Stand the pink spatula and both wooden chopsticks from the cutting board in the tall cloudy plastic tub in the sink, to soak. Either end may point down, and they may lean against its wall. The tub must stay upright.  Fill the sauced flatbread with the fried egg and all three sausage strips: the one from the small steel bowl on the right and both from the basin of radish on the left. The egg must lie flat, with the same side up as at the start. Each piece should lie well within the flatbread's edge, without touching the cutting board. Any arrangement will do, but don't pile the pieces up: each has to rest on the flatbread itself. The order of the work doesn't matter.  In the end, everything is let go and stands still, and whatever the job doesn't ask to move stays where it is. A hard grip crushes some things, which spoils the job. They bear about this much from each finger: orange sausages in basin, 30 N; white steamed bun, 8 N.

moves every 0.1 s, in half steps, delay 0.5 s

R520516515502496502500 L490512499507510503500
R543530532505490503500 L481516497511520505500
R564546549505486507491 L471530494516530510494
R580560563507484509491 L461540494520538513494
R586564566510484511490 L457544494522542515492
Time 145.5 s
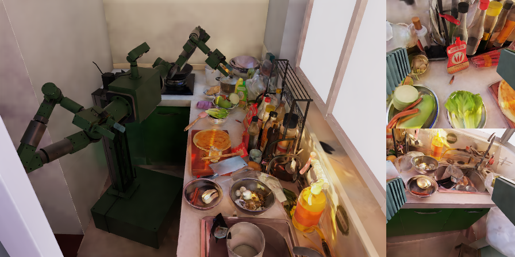C534 R423664481587538469480471407086e332677439 L553676662573563473465500407086e506642765

R588568566508482513492 L457546494524542515494
R586570566508482513491 L459544494524542513493e514518498
R586570566508482513493 L457546494524542515494e519514491
R584572565506482513491 L457548494524542515492
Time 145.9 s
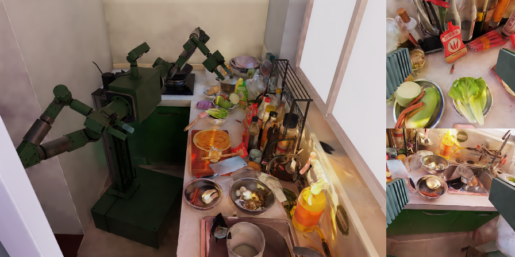C534 R433670489588542477487474404080e330670442 L548683662563571468447509416082e506644766

R583574569508482513493e680300585 L457548494524542515494
R583572569506480513491e727360550 L459546494524542515493
R583576571506478515492 L457546494524542515494
R583574571508480513491 L457550496526542514492
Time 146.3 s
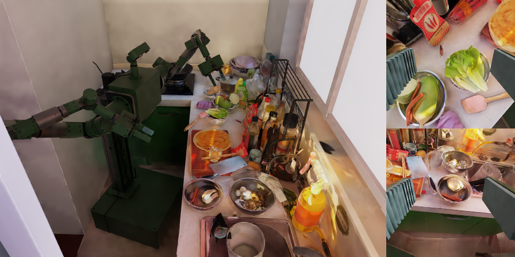C534 R453683503587549491500481402067e333638453 L538694660542584466421516441072e507648767

R581574571508480513493 L459552494526542514494
R579578570510482513492 L457564494524542515493
R578582566510484511494 L453578495526544512495
R573592556507488509495 L455592496522538511500
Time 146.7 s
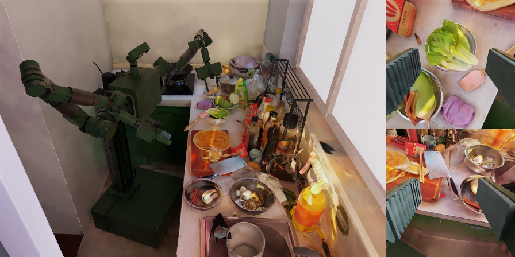C534 R472698517583556505514488402054e370604466 L527705659521594473404514475063e512646761

R565596547505492507500 L459598496518530510500e561534431
R547584534503494506500 L471580496513520506500e551540444
R529566522e571576490 L481560497507512505500
R512536512e535546489 L493530497502506502500
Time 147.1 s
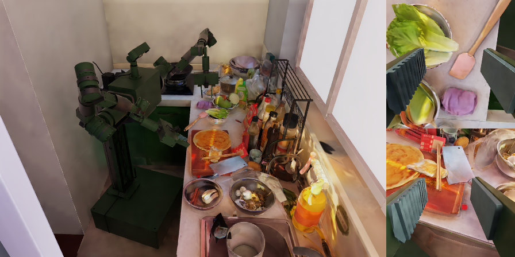C534 R491713531577561518527495404043e414608464 L517719659503599490401504510054e521643750

R499508506 L502504498
R497498505 L503496495
R497500505 L503498495
R497500505 L506498497
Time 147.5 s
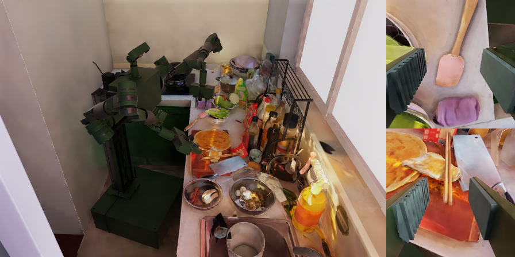C534 R505731538574564524532498405039e441624463 L509738659495600503405494531053e532647737

R497500505 L506496497
L504496497
hold
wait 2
R508518503 L496522503500510498491
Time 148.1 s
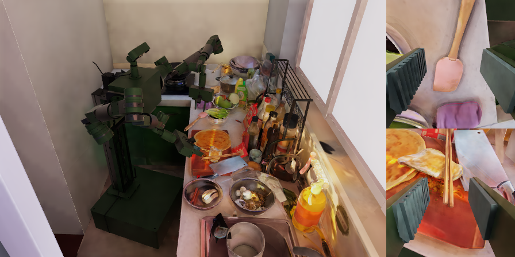C534 R506734539573564524532499405039e444629462 L508741659494600504406493533053e534649734

R515536506 L493542507497522496491
R515546508 L491556509497528496487
R517548506 L489562510497532494489
R517548506 L491554507497522496494
R517546508 L495544505500510498500e514558502
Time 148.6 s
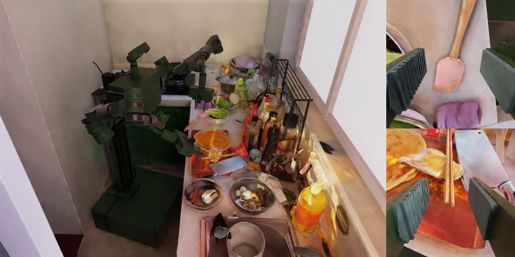C534 R506735540573564524533499405039e446631463 L509742659496600503407496535048e534650734

R509526505500500500467 L496536503e512554500
R500508502500500500467 L496532501
R500502500500500500484 L498518500500500502466
R500500500500500500493 L500506500500500502467
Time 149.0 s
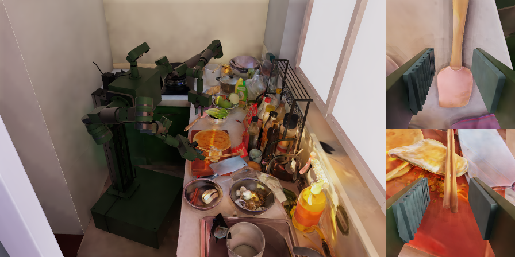C534 R510743541573564524533499405039e452638463 L506753660500600502415499552035e537658734

R500500500500500500493 L500502500500500500483
R500500500500500500493 L500500500500500500484e501512504
L500500500500500500484e501512504
L500500502500500500484
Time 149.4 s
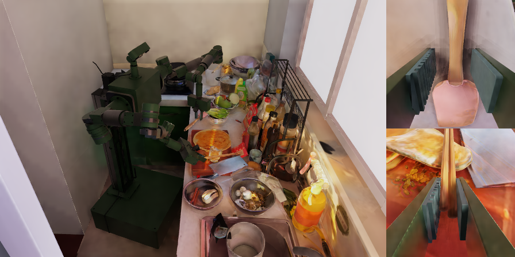C534 R512748542573564524532499405014e456644463 L506760661500600501417499555026e539667734

hold
hold
hold
hold
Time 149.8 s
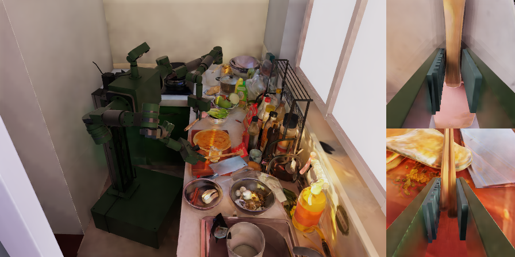C534 R512748542573564524532499405014e456644463 L506760661500600501417499555017e539668734

hold
hold
R496474499498498500490 L500470498496500503490
R492448497496496501490 L499442496492498503490
R493416481490492501490 L504408487487496506490
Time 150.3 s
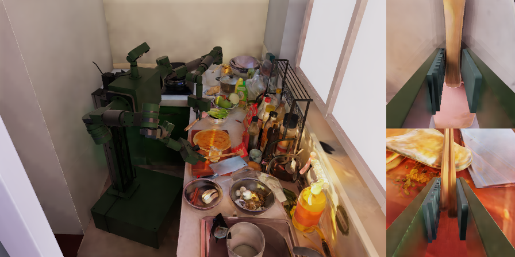C534 R512748542573564524532499405014e456643463 L506760661500600501417499555017e539668735

R495396464486488502490 L507384479481496509490
R505392439480482501490 L513390448473494510490e469476541
R509404420476478501490 L519402421469494512490e488494516
R513414407474480500490e382370620 L521420406470494514490
R518420398472478500490e416392662 L519428396468492517490
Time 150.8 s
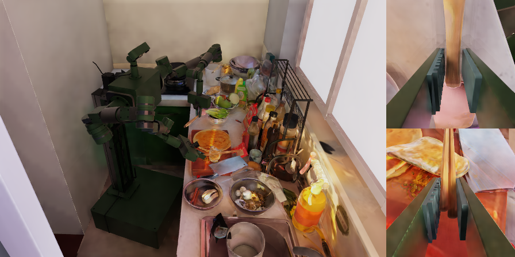C534 R510741541572565524535497406014e449633465 L505752660497600498416499555017e536664739

R518424398470476502490 L518442386470494516490
R514430399468474505490 L515456383472496514490
R514432399470474504490e491480590 L513468377474496514490
R513432397470474502490e502490558 L510476373476496514490
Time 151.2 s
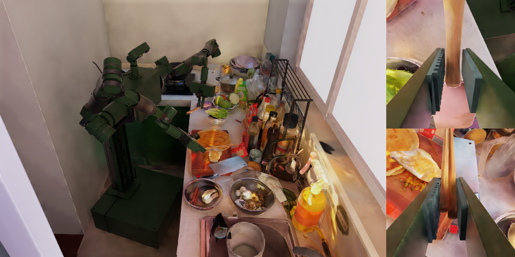C534 R510721527566571524549484414014e425603478 L509729647488597478414502551017e531658745

R515438395468474503490 L506484374477496511490
R519442394466472505490 L506490372477496511490
R523448394466470505490 L506492372477496511490
R523454390464468505490 L506492372479496511490
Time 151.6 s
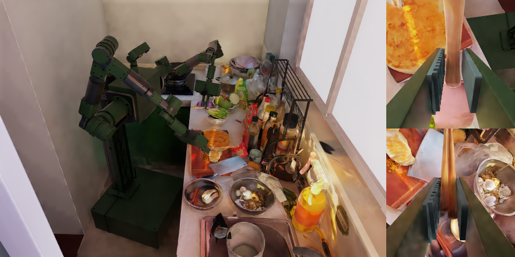C534 R514704502559578519567466433014e414589505 L513717619479586453411503546017e536658735

R526460387462466505490 L506492372479496511490
R528466389460466506490 L506494372479496511490
R530474389460466506490 L506492372477496511490
R532478388458464506490 L504492372477498511490
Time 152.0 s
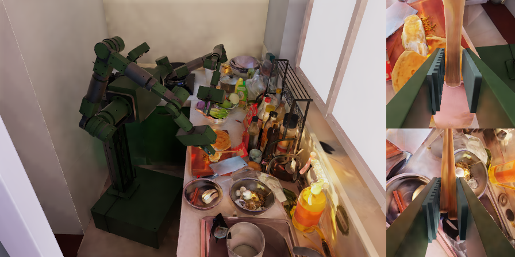C534 R518689480554583511579454460014e416589509 L515713591473574438409503542017e543661719

R533484390458462506490 L504494374479498511490
R533488394460464506490 L504494376479496511490
R533492394460466506490 L502494401483496509490
R535494394458464506490 L499498423487498508490
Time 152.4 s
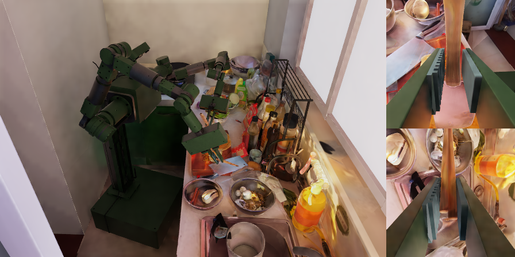C534 R524682459550587500587451492014e422591503 L517712566471562427408501538017e546667702

R534494398460464506490 L499498462495500505490e495532468
R534494400460466506490 L497502490
R527498419470474504490
R519500439478480503490
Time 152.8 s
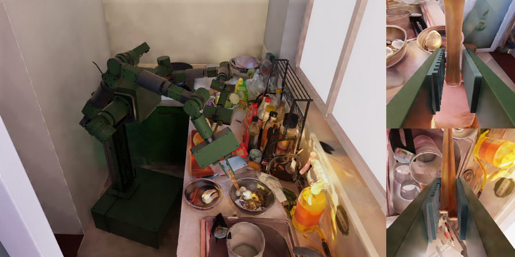C534 R531678435548587486585458532014e429597493 L519710540469548418407501536017e547676684

R510498468488490502490
R501502494
hold
hold
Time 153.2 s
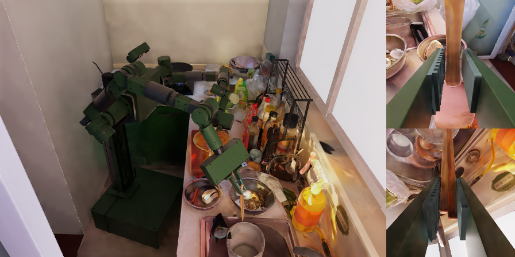C534 R539675412550582472573478565014e436605484 L518709532468544416407499536017e547682677

hold
R508528497
R514556496
R518590497504500501490
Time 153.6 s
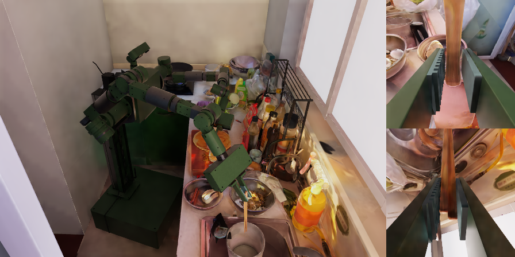C534 R540676407550581470570483570014e438608480 L518709532468544416407499536017e547682677

R522612497
R520620501
R517622506502498502490
R511622508
R510620511502500502490
R508620513503500504490
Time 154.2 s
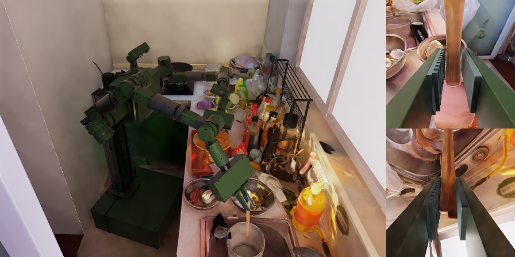C534 R544689407550581470570483570014e442612479 L518709532468544416407499536017e547682677

R508618513
R508606511502500502490
R508592511
R505572509
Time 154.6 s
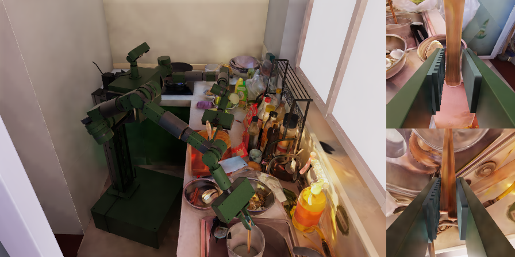C534 R547718408550582472569482570014e451623475 L518709532468544416407499536017e547682677

R505554509
R503528506
R500508502
hold
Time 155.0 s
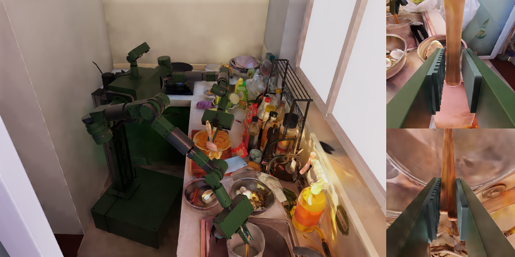C534 R549739410548583473569482570014e458632474 L518709532468544416407499536017e547682677

hold
R500500500500500500517
R500500500500500500517
R500498498500500500507
